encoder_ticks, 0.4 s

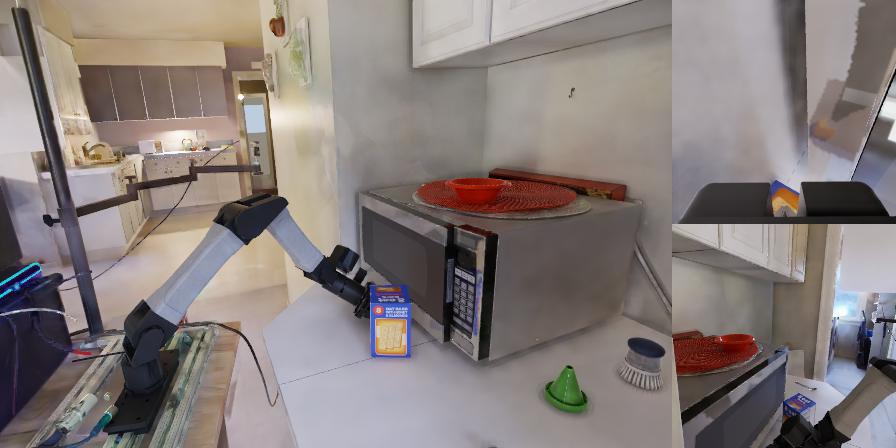R joints 33 142 86 12 42 -66, 521 166 35, 82 -27 -51, 53 -1 85, 0. Camera 295 -607 519, 12 95 -27, 99 -14 -5
2423,3663,3025,2190,2527,1292,0

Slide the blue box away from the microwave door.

2319,3570,2856,2324,2442,1210,0
